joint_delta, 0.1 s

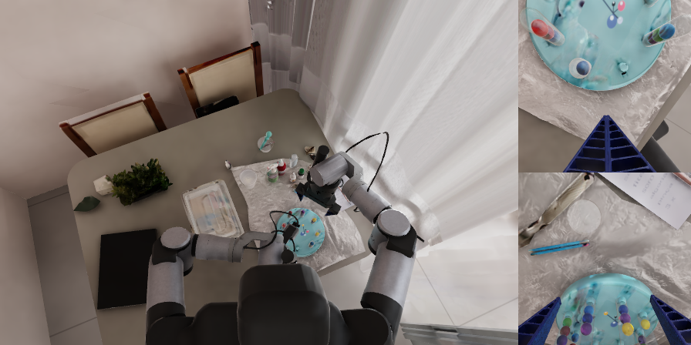R joints -73 -43 68 -60 -88 78 -24, 428 -197 66, -7 5 -100, -58 -82 0, 103. L joints -66 23 -76 -109 49 81 25, 250 -70 62, 15 -21 -97, -57 -81 9, 2. Camera 69 1 1330, 37 0 -93, -4 -100 -2

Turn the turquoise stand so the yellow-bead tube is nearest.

R503505501504503496498500 L510500500501488491500501
